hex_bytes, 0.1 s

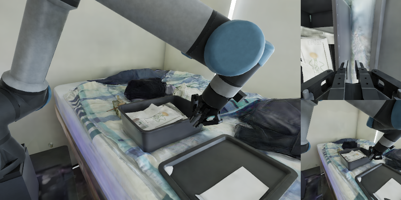R 178 260 456, -23 91 35, 49 42 -76, 15. Camera 422, 2 38 93, 100 -6 0

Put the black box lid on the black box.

8278898836E4818819A5B
